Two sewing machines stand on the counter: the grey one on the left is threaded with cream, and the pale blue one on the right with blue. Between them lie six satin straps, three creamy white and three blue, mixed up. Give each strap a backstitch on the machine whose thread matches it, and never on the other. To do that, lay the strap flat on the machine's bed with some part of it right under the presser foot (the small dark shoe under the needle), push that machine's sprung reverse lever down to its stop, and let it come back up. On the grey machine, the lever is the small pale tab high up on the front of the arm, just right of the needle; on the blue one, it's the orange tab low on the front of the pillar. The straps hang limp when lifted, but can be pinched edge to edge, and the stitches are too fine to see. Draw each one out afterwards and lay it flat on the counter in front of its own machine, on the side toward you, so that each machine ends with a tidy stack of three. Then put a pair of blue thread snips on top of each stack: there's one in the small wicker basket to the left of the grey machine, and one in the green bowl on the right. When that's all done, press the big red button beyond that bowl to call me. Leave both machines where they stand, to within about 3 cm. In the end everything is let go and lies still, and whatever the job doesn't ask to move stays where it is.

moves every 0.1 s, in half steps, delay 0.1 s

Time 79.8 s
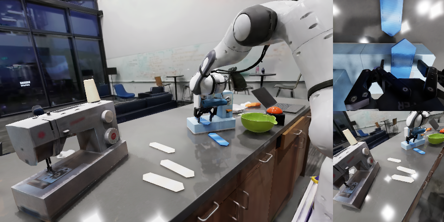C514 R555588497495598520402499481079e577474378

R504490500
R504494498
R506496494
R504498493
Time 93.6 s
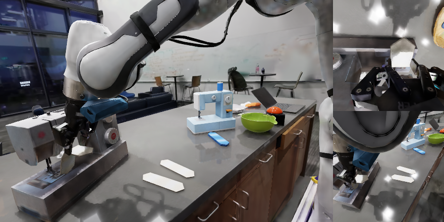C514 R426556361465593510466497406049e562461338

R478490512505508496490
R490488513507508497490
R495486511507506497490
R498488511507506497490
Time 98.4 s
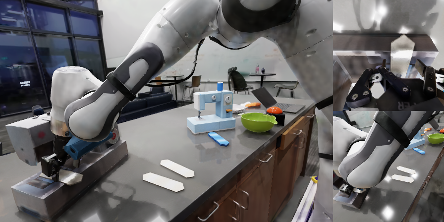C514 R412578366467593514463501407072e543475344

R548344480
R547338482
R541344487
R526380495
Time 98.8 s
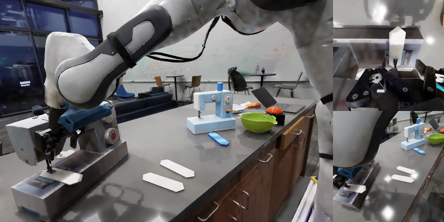C514 R415557364467593514462501407072e551468341

R511412502
R484456514
R463486522
R461510521
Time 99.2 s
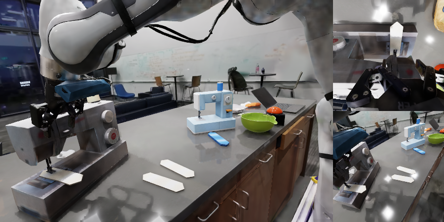C514 R416542365467593515462502407072e555465339

R461526518
R471526513
R480516509
R489506507
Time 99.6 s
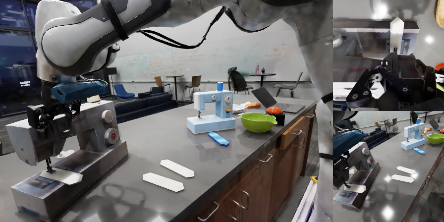C514 R412544367467594514462501407072e551468341

R492498505
R495498504
R497500505
R498502503
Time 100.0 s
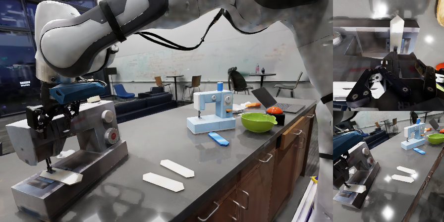C514 R411544367467593514462500407072e550468341

R498504503
hold
hold
hold
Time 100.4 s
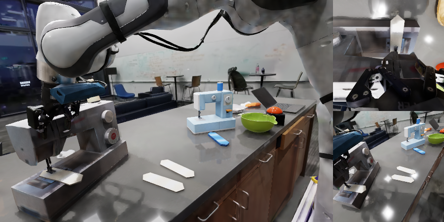C514 R411544368467594513462500407072e550469342

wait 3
R502504501
R502508501
R502514501499500497500
R502520501
R502520501
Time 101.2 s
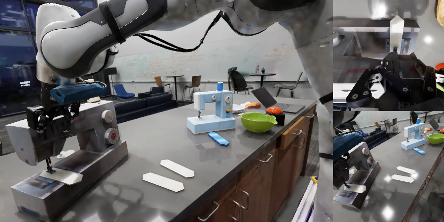C514 R411545367468594513463499407072e550469342

R499520502
R499514502
R499512502
R499514502
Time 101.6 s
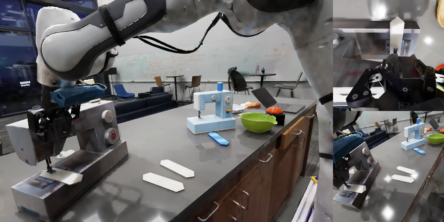C514 R411547367468594512463499407072e549469342

R499514502
R499518502
R499522502499500497500
R499524502
R499522502
R499522502
R498520503
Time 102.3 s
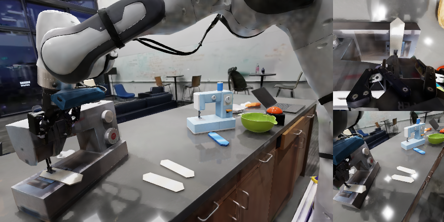C514 R411549367469594512463499407072e549470343

R498516503
R498514503
R498512503
R498512503
R498512503
R498512503
R498512503
R498512503
R498512503
R498512503
R498512503
R498512503
R498512503
R500500500
R504490498
R515474491
R528458485
R544464478
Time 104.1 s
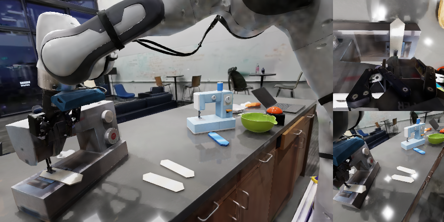C514 R411550367469594512463499407072e549470343

R560474471
R559510473502500501507
R548540480501502503507
R528576489501502506505
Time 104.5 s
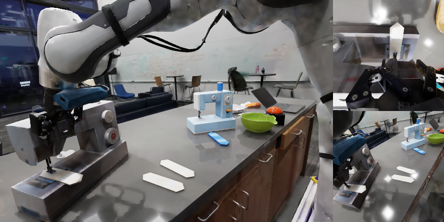C514 R415550365470595512464500407076e551468342

R515600498500504507500
R500600507502504508500
R488594512502506508500
R475574513501506506500
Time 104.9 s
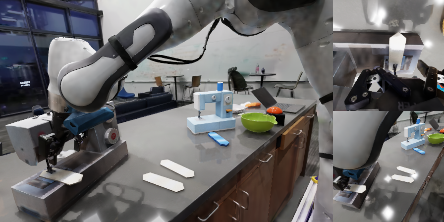C514 R416566364469594512465500406079e549470343

R467556515501506506500
R468536511501506506500
R470524507503506507500
R476512504503506507500
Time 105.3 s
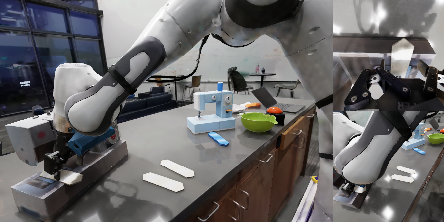C514 R414579366469594511465500406079e544475345

R482506503503504507500
R486498500503504507500
R487494502503506507500
R489486503502506504500
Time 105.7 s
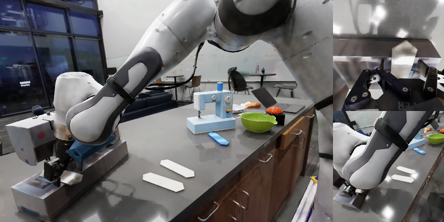C514 R413583366468594511465499406079e541477346

R490486501502506504500
R490486501502506504500
R492486502502506504500
R492486502502506504500
R492486502502506504500
R493486500
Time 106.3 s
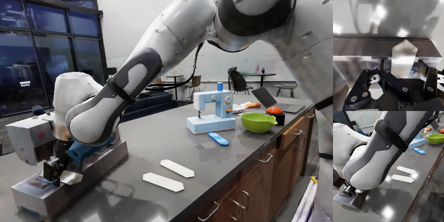C514 R412583367468594512464500407079e541478346

R493488500
R497490501
R499492502
R503494502
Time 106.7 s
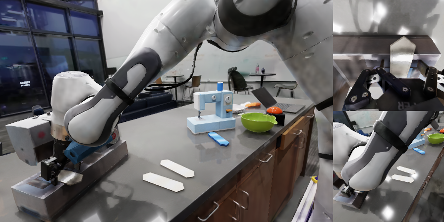C514 R411582366467593513462500407079e541478345

R503496502
R504498500
R504498500
R506498499
R506498499
R506498499
R506498499
R506498499
R506500499
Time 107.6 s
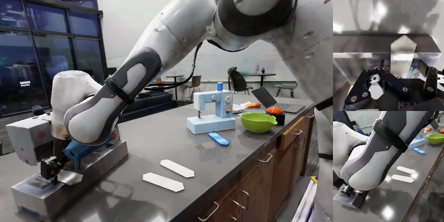C514 R411582367466593514462500407079e541477345

R506502499
R506502499
R506504499
R503506499
